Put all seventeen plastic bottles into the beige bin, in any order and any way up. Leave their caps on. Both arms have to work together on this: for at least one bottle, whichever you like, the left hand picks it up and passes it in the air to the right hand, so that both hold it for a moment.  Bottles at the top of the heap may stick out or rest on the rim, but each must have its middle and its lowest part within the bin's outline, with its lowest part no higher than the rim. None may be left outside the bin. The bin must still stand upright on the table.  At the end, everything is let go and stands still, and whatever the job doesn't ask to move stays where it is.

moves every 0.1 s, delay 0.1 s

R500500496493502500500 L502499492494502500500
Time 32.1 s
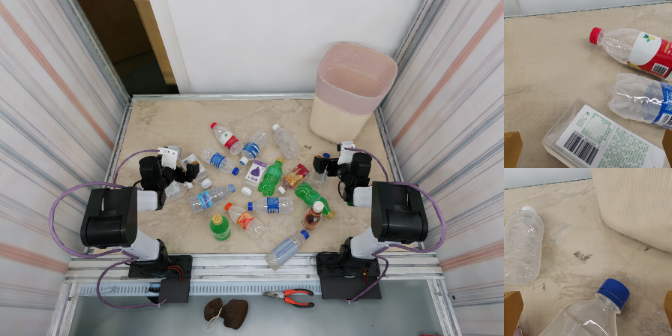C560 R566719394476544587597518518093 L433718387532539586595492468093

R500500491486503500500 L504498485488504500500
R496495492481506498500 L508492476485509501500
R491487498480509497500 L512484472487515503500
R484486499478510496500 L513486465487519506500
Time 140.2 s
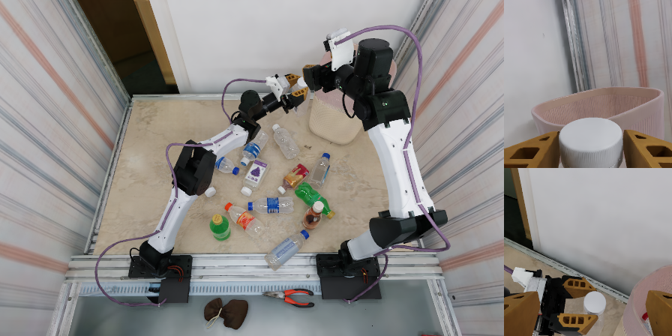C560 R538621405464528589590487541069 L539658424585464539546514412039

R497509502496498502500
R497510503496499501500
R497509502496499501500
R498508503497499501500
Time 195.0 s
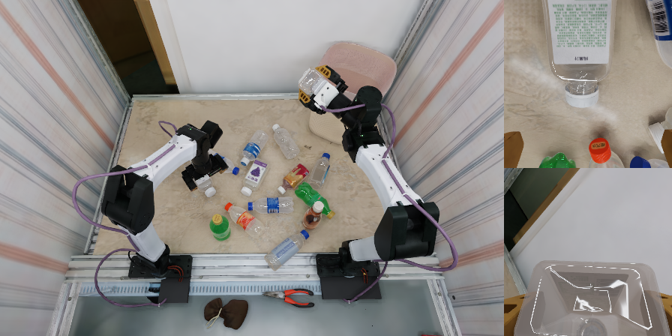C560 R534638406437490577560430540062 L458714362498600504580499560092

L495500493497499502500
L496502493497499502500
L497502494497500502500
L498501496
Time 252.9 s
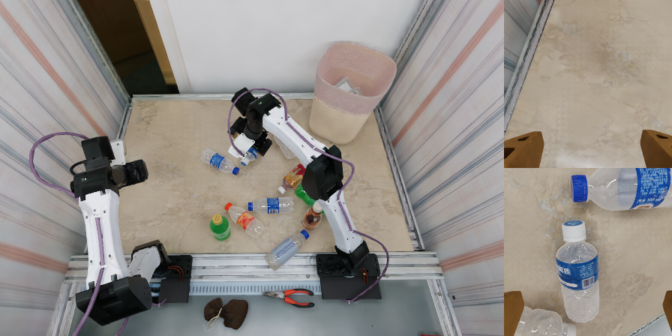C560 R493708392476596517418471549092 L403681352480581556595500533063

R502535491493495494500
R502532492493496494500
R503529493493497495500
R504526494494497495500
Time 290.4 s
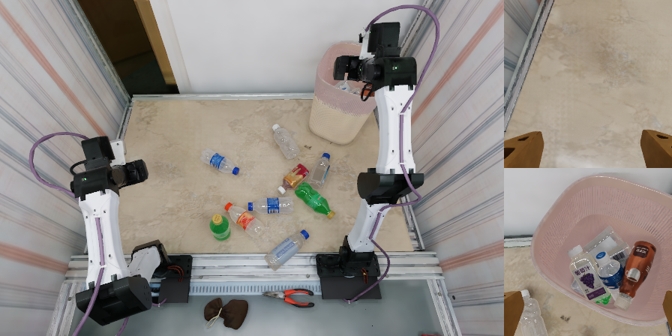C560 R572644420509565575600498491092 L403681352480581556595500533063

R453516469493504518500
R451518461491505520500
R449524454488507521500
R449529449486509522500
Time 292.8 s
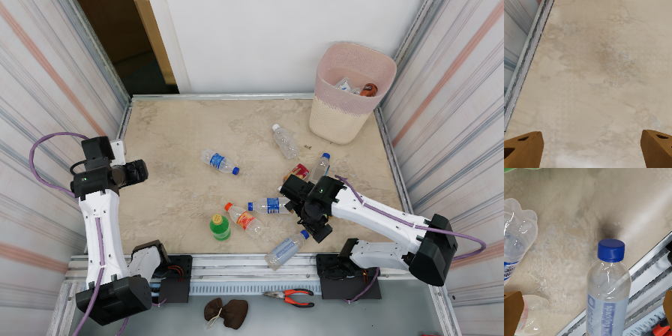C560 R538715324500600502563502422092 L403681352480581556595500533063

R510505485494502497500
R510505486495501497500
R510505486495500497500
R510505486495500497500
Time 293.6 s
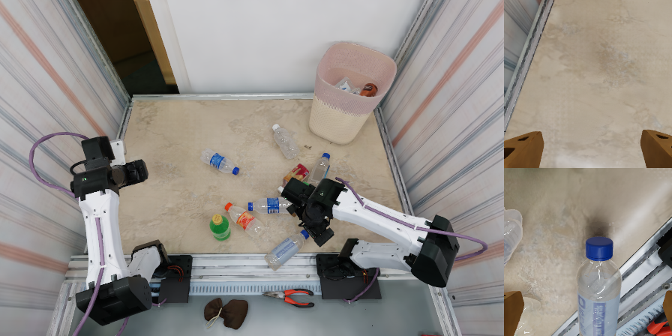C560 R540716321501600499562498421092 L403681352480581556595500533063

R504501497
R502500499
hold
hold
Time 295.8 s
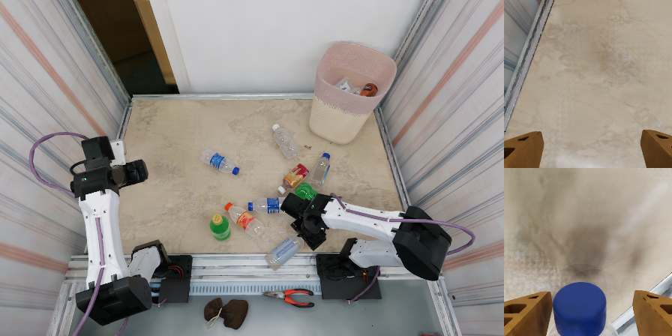C560 R542737319503600497561495421049 L403681352480581556595500533063

R493503505502499503492
R494503504501499502492
R496502503501499501492
R497501502500499501492
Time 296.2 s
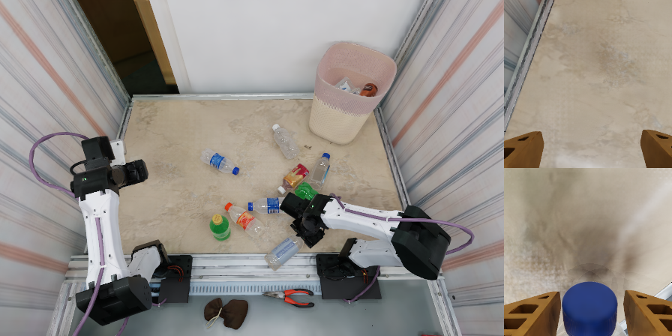C560 R541738320502600498562497421039 L403681352480581556595500533063

R498500501500499501492
R500500500500500500492
R501500500500500500492
R501500500500500500495
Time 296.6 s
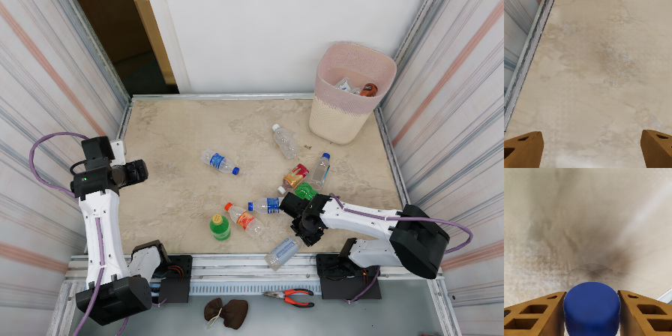C560 R540738321501600498562498422031 L403681352480581556595500533063

R501500500500500500495
R501500500500500500506
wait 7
R510487494498500495500
R519473490495500491500
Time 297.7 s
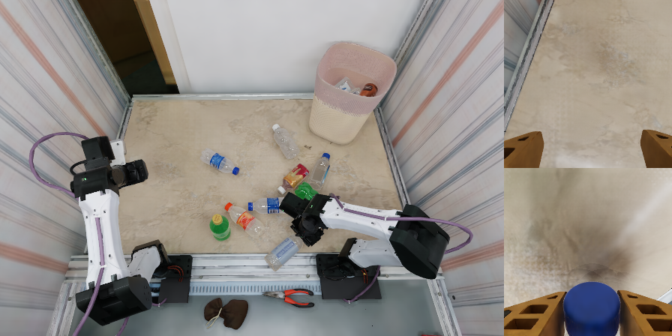C560 R540738321501600498563498422030 L403681352480581556595500533063

R522458501499498489500
R519446515505497490500
R521441531510494488500
R527440540513491485500
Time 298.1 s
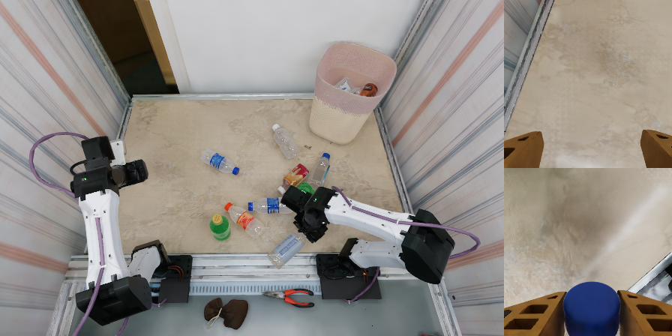C560 R542727323504600499563496423030 L403681352480581556595500533063

R531439545514490484500
R533440547514488483500
R533441548515487483500
R531443550515487483500
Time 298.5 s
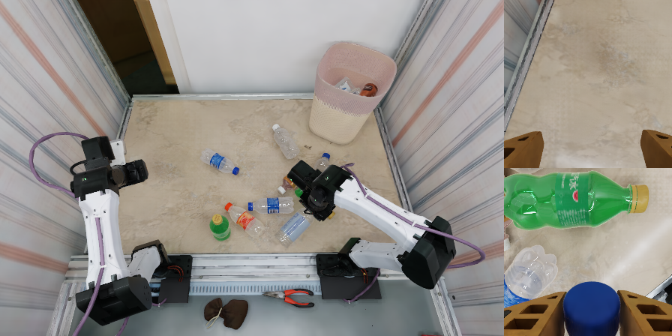C560 R547709338510598515568504427030 L403681352480581556595500533063

R529442552515487483500
R527441553516488483500
R527440554516488484500
R527440553516488484500
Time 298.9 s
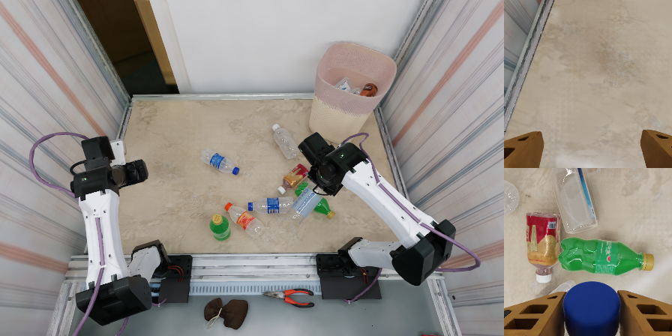C560 R553692355517593532575509435030 L403681352480581556595500533063

R526439554517489484500
R523438555517488484500
R521436556518488485500
R521435558519489486500
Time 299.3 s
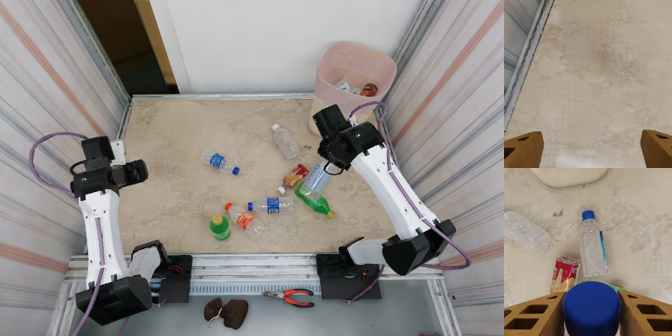C560 R559675370522586546583509444030 L403681352480581556595500533063

R521433560521489486500
R520431561522490486500
R519429562523489486500
R513445547519493489500
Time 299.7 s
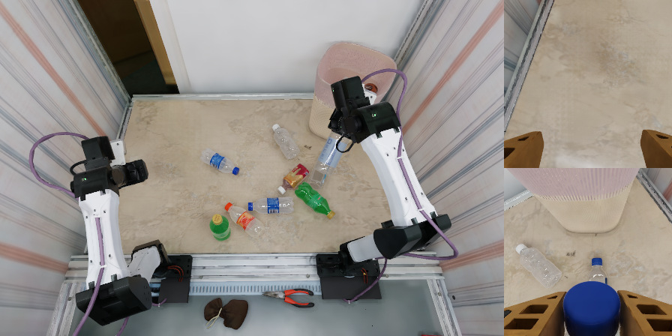C560 R565658385524576560589507455030 L403681352480581556595500533063

R512445546519492490500
R513442549519491490500
R516431559523490489500
R511445546520493492500
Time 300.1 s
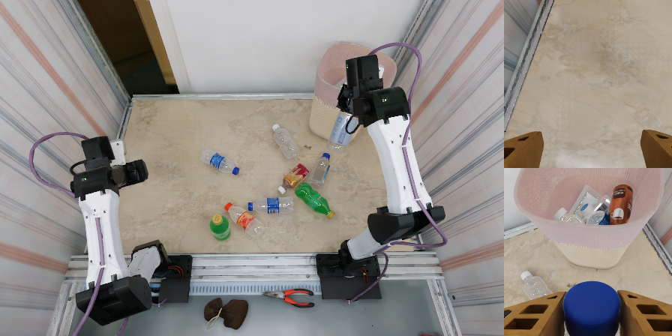C560 R570645398526566571593503463030 L403681352480581556595500533063

R511452539516493491500
R514455537514494490500
R513460531513496492500
R508473520510498495500
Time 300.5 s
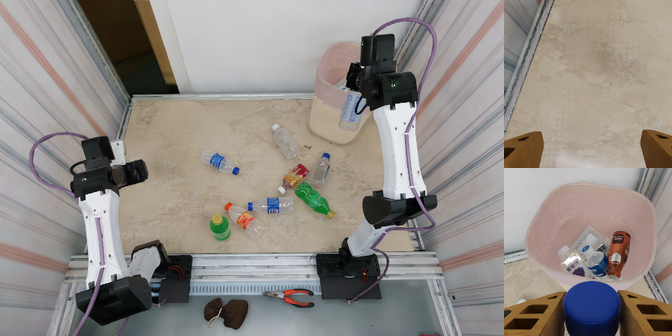C560 R575635409527556578595497469030 L403681352480581556595500533063

R501480512508498497500
R499480510509499499500
R499480510509499500500
R498480511509500501500
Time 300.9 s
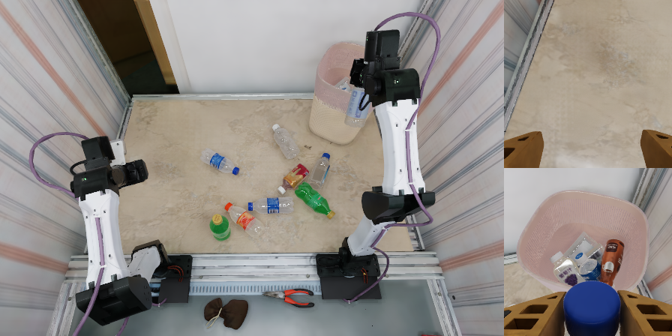C560 R577634410528555579595493471030 L403681352480581556595500533063

R499481510509500501500
R499485508508500501500
R500492505505500501500
R499497502
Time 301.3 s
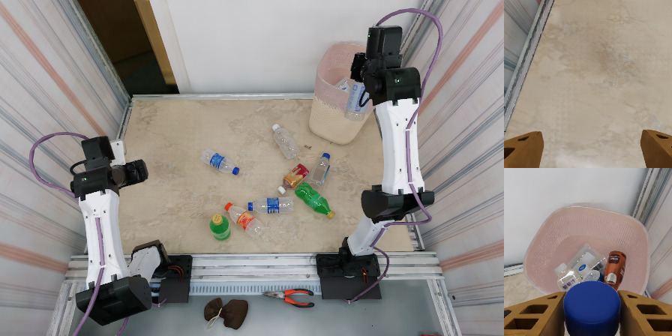C560 R576629412527549583596496471030 L403681352480581556595500533063

hold
R500503499
R501503498
R500501497
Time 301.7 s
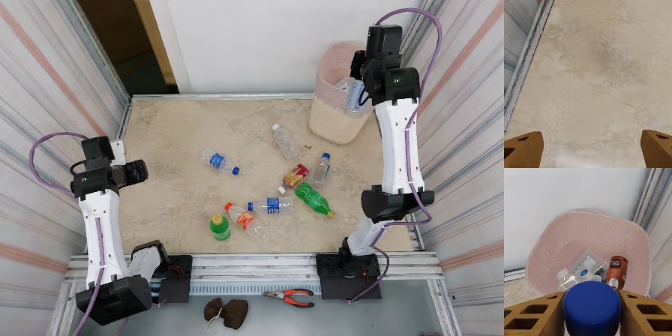C560 R576629414527548583596497471030 L403681352480581556595500533063

R500499497
R500498497
R501498497
R500498497
R500498497
R501485511505497499500
R502471525511493497500
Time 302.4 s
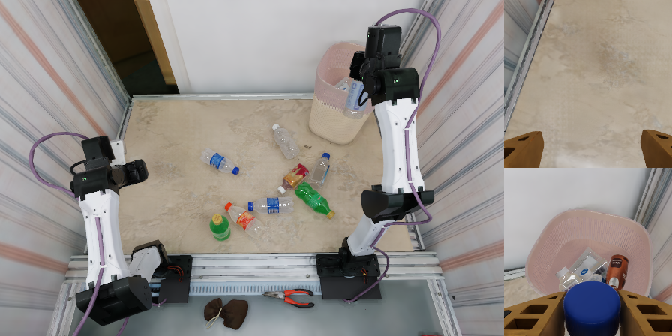C560 R576629414527548583596497471030 L403681352480581556595500533063

R508462541516490493500
R513466556516489490500
R513483562513489488500
R510496562510489488500
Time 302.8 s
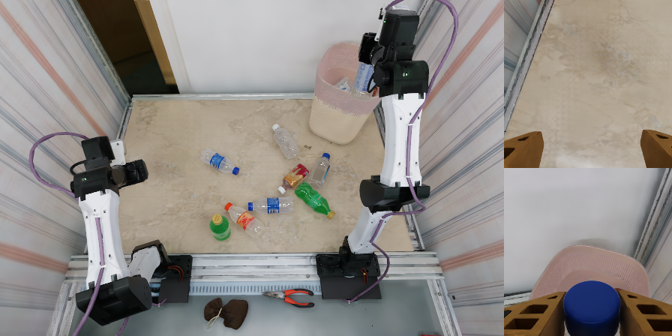C560 R580616423523533592597496477030 L403681352480581556595500533063

R507504555508490489500
R505509549507491491500
R503518543504492493500
R503527541501493494500
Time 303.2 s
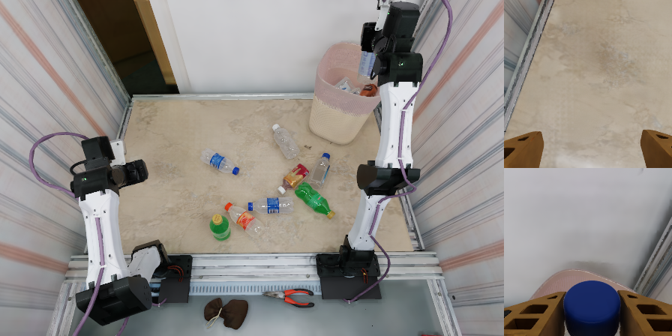C560 R583618437518526595598489484030 L403681352480581556595500533063

R502524534500494495500
R501535532497495496500
R500545530494496497500
R500551529493496498500
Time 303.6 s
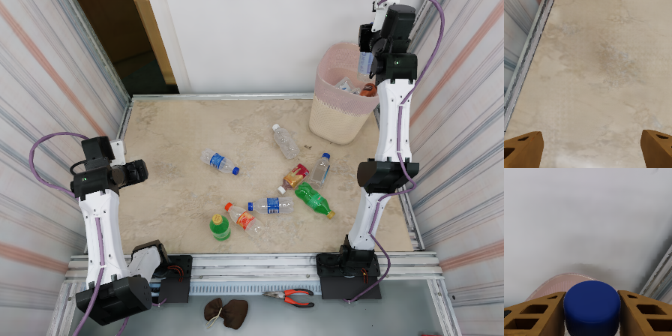C560 R583625445514527595598485489030 L403681352480581556595500533063

R500534521496497498500
R499531518498497498500
R498534516497497498500
R498537515496498499500
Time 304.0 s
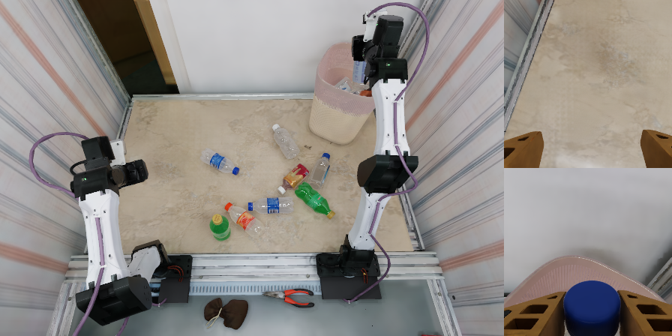C560 R583639449512535593598483493030 L403681352480581556595500533063

R495532509496498499500
R493527508498497499500
R492530505497497499500
R491526502497497499500
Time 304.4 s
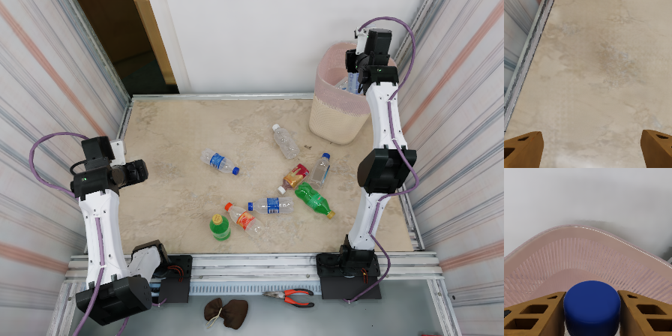C560 R582655452512544589598483496030 L403681352480581556595500533063

R489518498498497500500
R487515495497497500500
R489505495499497500524
R492498497501498500524
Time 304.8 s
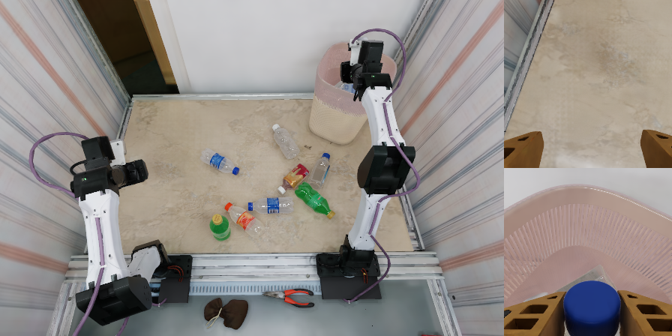C560 R581666451510551586598483498035 L403681352480581556595500533063

R494492498502498500514
R495489498503499500500
R494486494499499499500
R493485490495500499500
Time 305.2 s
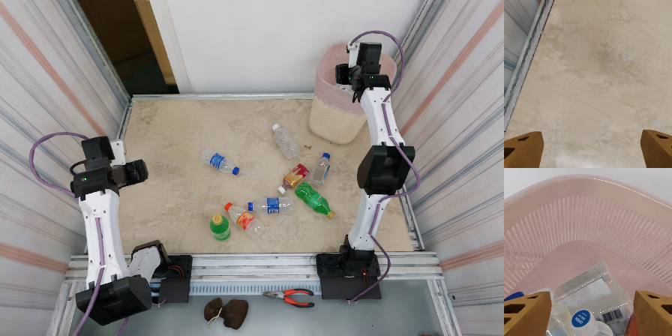C560 R580668450510552585598483499053 L403681352480581556595500533063

R492475480493501500500
R493472472491503501500
R494479461489504503520
R496481452487506505520
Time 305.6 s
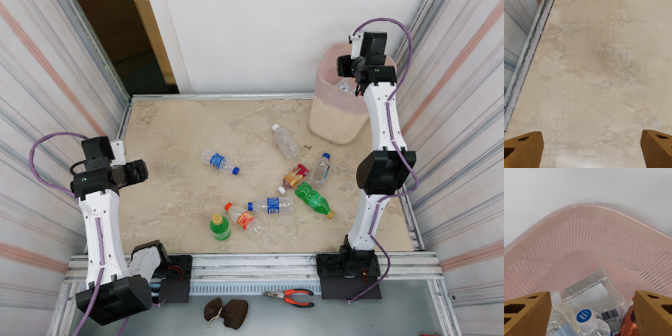C560 R578656446509551586599483500058 L403681352480581556595500533063

R497480443487508506529
R498470437489509506520
R497462438494508507510
R497458444498508507500
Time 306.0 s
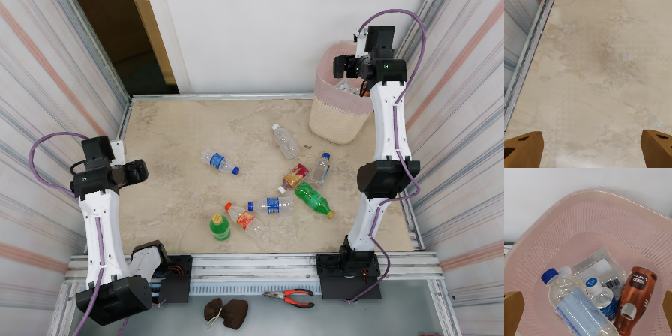C560 R576648433509558581599489497092 L403681352480581556595500533063

R499474461498507505500
R500492476496505503500
R501507487494504501500
R501512492493503501500
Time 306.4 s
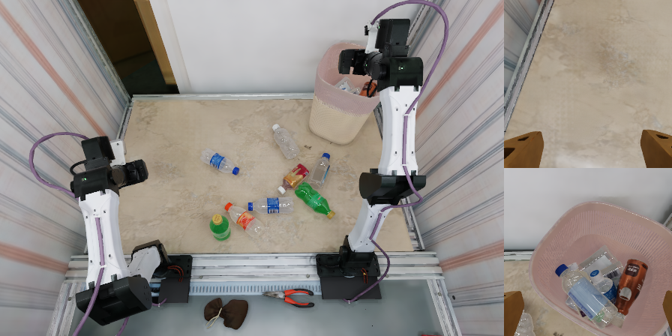C560 R576636423509556582600494493092 L403681352480581556595500533063

R501509494495503500500
R501508495496503500500
R501506497497503500500
R501504498498502500500
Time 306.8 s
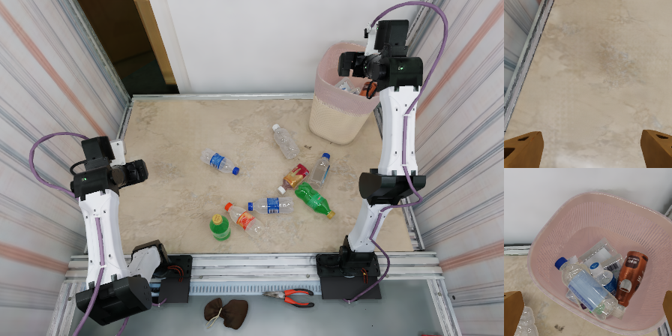C560 R576638421510559580599494492092 L403681352480581556595500533063

R501503499
hold
hold
hold
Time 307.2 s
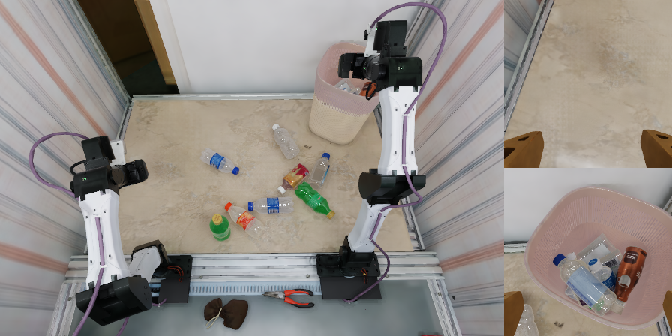C560 R576639421511560579599494490092 L403681352480581556595500533063

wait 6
R488508500498497500500
R476517498497494499500
R468527494494492499500
R468525490495492499500
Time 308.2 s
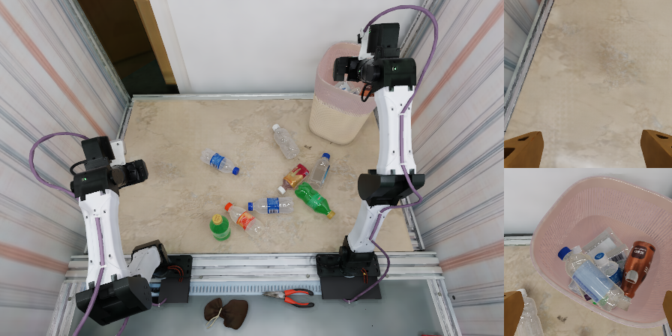C560 R571645420509565576600493494092 L403681352480581556595500533063

R472515490499493500500
R483502493502496500500
R482505494502495500500
R480511495501495501500
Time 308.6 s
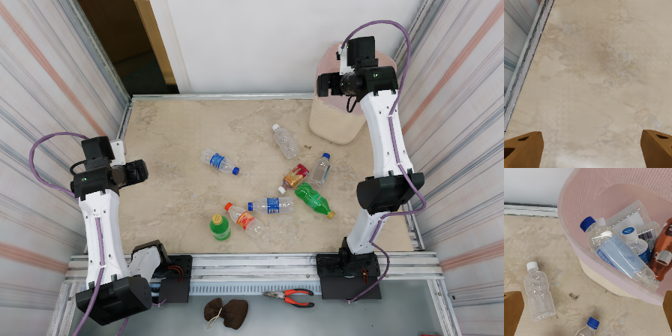C560 R562655416503571570600492503092 L403681352480581556595500533063

R475522493498493501500
R479514495500494501500
R480515497500494502500
R478516497500493502500
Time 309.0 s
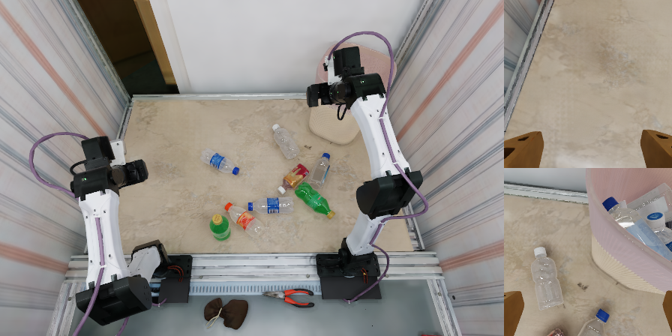C560 R555664414500576565599492509092 L403681352480581556595500533063

R475521496499492503500
R478515497500493503500
R478518499500492503500
R478520501500492504500
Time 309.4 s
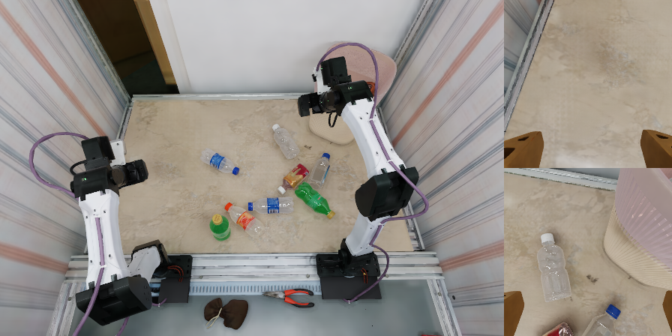C560 R548674412497580561598492516092 L403681352480581556595500533063

R474528500498490504500
R478521500499491504500
R478524503499491503500
R478530504498491503500
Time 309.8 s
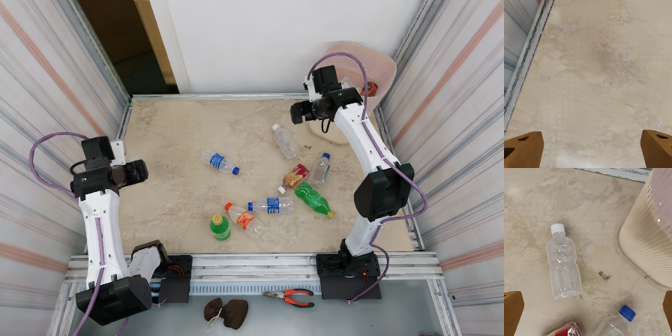C560 R543682411493582557598494521092 L403681352480581556595500533063

R475540505496489502500
R479536504496490502500
R479541506495490501500
R480544506495491501500
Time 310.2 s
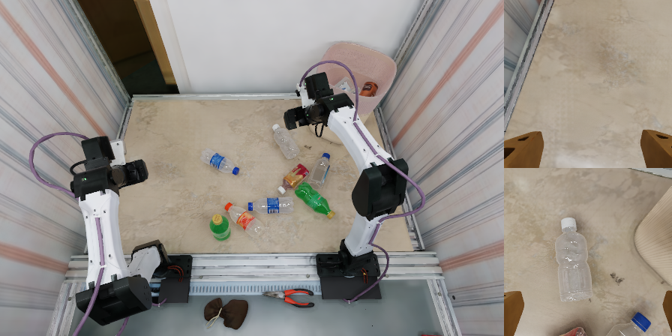C560 R538691411489583554596495527092 L403681352480581556595500533063

R478548506494490501500
R481543504495491501500
R485539503495493501500
R489533501496494501500
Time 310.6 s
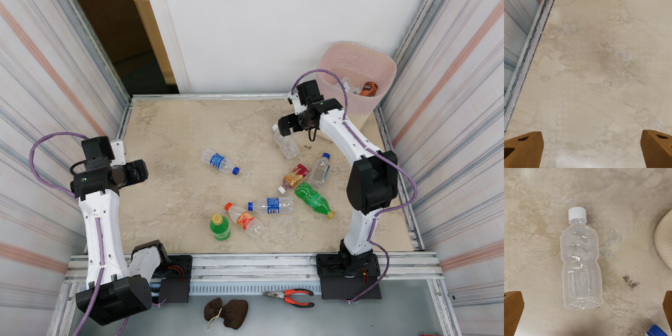C560 R534701412487586550595496532092 L403681352480581556595500533063

R491532501496494501500
R492532499495495500500
R492530499495495500500
R492527498496495500500
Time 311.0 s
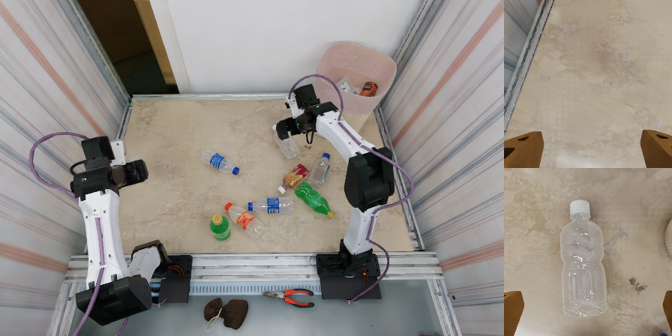C560 R533707412487587548594496534092 L403681352480581556595500533063

R493525498496495501500
R494524498496496501500
R494524498496496501500
R494525497495496500500
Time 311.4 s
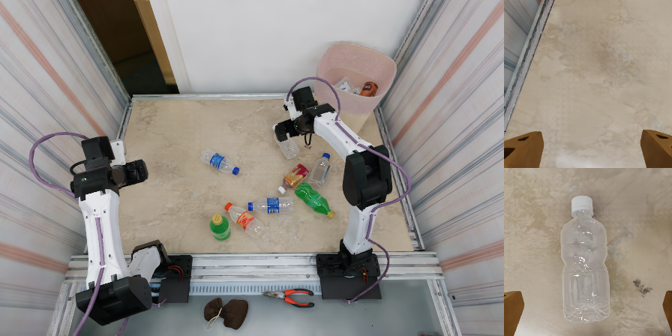C560 R532710412487587547594496535092 L403681352480581556595500533063

R495523496495496500500
R495520496496496501500
R496517497497496501500
R496516497497496501500
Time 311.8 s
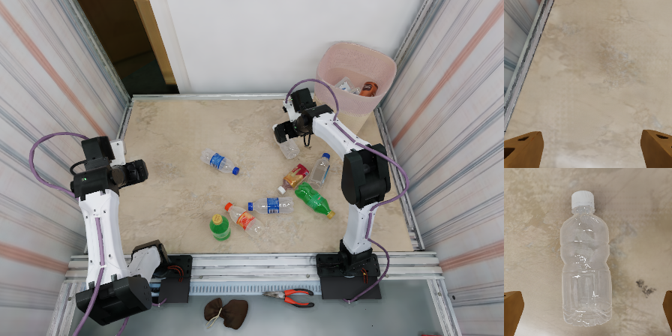C560 R532712412487588545594496535092 L403681352480581556595500533063

R496515497497496501500
R496514497497496501500
R497513497497497501500
R498510498498498501500
